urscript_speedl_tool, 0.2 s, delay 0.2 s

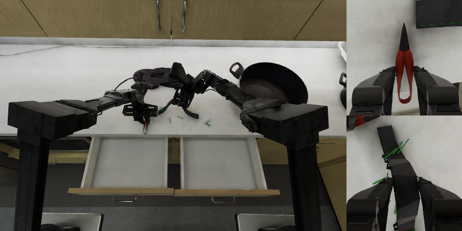R 14 650 420, -54 83 12, 25 3 97, 29. L -121 738 352, 14 99 -2, 99 -14 -9, 20. Camera 766, 1 89 46, 100 -1 0

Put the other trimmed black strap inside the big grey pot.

speedl(in_tool([-0.051, 0.040, -0.221, -0.07, -0.39, -0.14]), a=5) # right
rq_move(205) # right
speedl(in_tool([0.000, 0.000, 0.000, 0.00, 0.00, 0.00]), a=5) # left
rq_move(195) # left
